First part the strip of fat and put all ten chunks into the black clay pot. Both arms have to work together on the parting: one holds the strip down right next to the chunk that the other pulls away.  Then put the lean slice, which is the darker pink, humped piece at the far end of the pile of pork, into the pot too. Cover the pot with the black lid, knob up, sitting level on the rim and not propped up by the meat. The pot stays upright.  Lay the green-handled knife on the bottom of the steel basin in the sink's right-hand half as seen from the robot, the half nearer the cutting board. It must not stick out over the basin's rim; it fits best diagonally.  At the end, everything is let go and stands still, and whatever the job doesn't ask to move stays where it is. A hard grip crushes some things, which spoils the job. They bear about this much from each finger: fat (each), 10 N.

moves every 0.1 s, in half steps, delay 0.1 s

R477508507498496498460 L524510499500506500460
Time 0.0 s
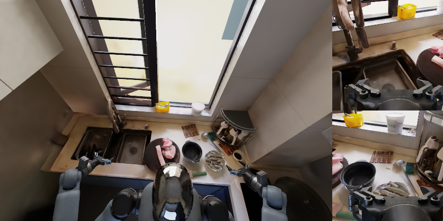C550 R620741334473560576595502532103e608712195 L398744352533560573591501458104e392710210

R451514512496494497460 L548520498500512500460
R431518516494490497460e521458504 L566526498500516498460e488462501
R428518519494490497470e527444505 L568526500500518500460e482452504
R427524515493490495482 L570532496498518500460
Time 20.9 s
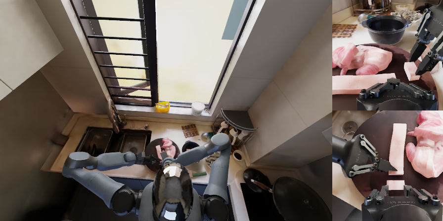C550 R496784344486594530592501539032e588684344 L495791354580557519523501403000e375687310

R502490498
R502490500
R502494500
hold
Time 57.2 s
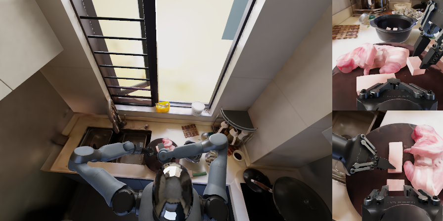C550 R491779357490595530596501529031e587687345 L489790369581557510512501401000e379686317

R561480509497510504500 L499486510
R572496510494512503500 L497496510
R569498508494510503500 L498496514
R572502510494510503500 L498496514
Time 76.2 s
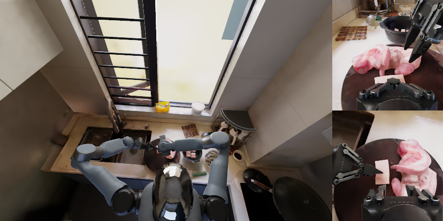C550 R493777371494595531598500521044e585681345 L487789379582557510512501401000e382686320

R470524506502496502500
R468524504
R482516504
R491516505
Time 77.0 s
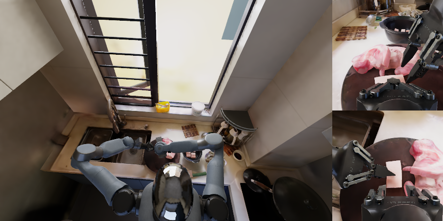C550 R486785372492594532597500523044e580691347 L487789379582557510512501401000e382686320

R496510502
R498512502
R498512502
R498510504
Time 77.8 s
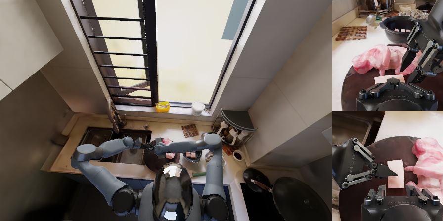C550 R485788372492594532597500523044e578693347 L487789379582557510512501401000e382686321

hold
R501520506 L500510500
R499538508 L500518500
R502530504500498500495 L498516500
R500510502500498500495 L498506502
R500498502500500500494
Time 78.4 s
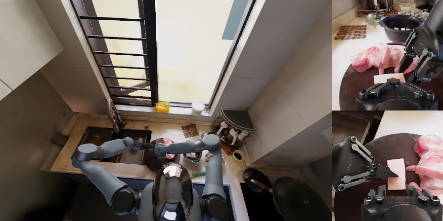C550 R485793373492594532597501524042e578695347 L487791379582557510512500401000e382687321

R502498502500500500494
R502498502500500500494
R502498500500500500494
R502500502500500500494
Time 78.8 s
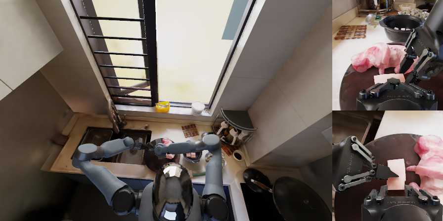C550 R485793373492594532597501524034e578695347 L487791379582557510512501401000e382687322

R500500500500500500495
hold
hold
hold
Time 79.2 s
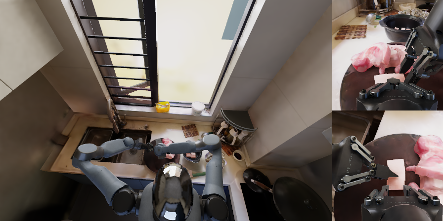C550 R485793373492594532597501524030e578695347 L487791379582557510512501401000e382687322

hold
R503496488
R505494473
R503480473
R502472482
R499468492
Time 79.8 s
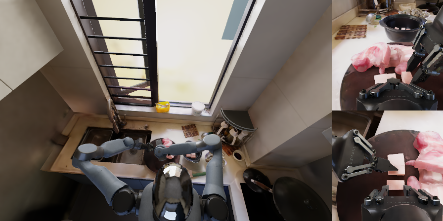C550 R486790369492594532597500524030e579694347 L487791379582557510512501401000e382687322

R501480494
R502484496
R502486498
R500484498
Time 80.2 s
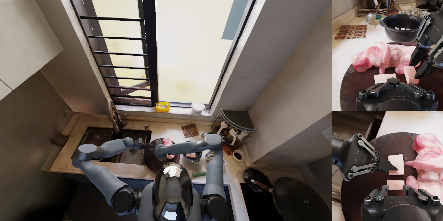C550 R486786368492594532597500524030e580692347 L487791379582557510512501401000e382687322

R500486498
R502488500
R502490500
R502490500
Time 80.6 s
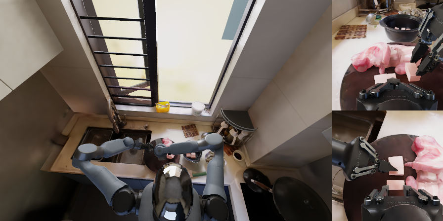C550 R486783368491594532597501524030e580691347 L487791379582557510512501401000e382687322

R500490498
R502494500
R502498500
R502500498
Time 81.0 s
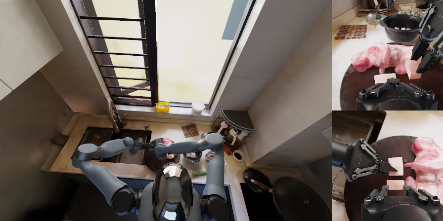C550 R486782368491594532597501524030e581690347 L487791379582557510512501401000e382687321

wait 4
R516478500500504500500 L498488502
R532456502500508500500 L498474504500498500500
R550460510500510502500 L499476508
R560480513500508500500 L501486510
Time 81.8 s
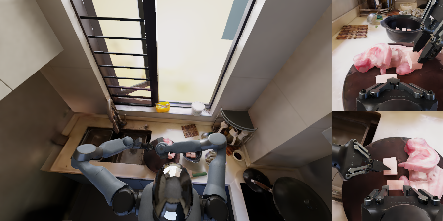C550 R491777368493594532598501520030e585687345 L486789380581557511513501401000e382686321

R570496514500508500500 L499494510
R570500514500508500500 L498496514
R572502516500508500500 L497496512
R570500516500506500500e553480470 L497498512500498498500
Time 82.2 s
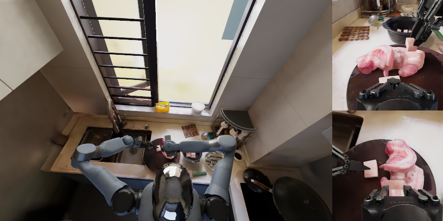C550 R505775371495594532599501514030e597685340 L486788382581557511513501401000e382686321

R570502516500506500500e553478468 L499500510
R572502516500508498500 L499502508
R572502516500508498500 L501502506
R570500516500508500500 L500504502
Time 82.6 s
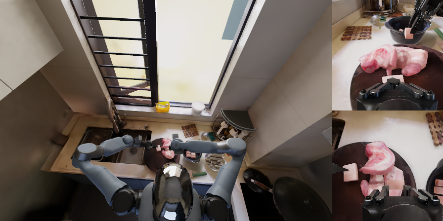C550 R519775375497595532600500509030e608682334 L486789384581557512514500401000e382686322

R570500516500508500500
R570502516500508500500
R571502518500508500500
R573502518498508500500
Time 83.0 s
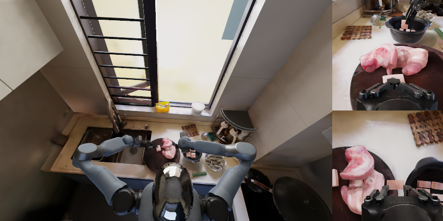C550 R533775378498595532600501503030e617682326 L485789384581557512514500401000e383687322

R573500518500508500500
R573500519500508500500
R573506518500508500500
R573508519500510500500
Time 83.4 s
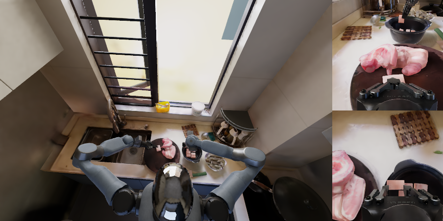C550 R547775381500595532600501498030e625682317 L486789384582557512514500401000e383687322

R564526516500508498500
R555542520500506498500
R536562512
R523572509
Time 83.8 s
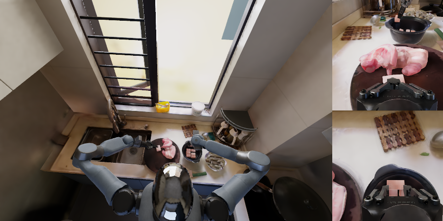C550 R559781385502595532600500494030e629684313 L486789384582557512514500401000e383687322

R509574505
R502570504
R500544504500500500514
R502520500500502500514
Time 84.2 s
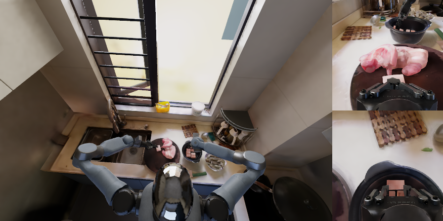C550 R561794387502595532600500493032e628688314 L486789384582557512514500401000e383687322

R500486500500500500510
R498466496
R498450498
R498452496
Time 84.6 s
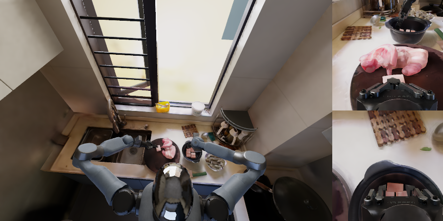C550 R561791386502595531600500493043e628687314 L486789384582557512514500401000e383687322

R498460498
R498468496
R500478498
R500482498
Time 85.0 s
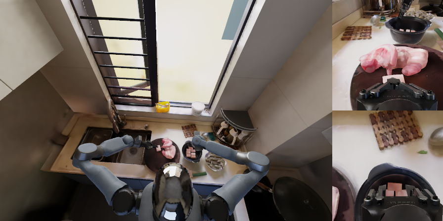C550 R561783385502595532600500493043e629684312 L486789384582557512514500401000e383687322

R500484498
R498486500
R498488500
R500490498
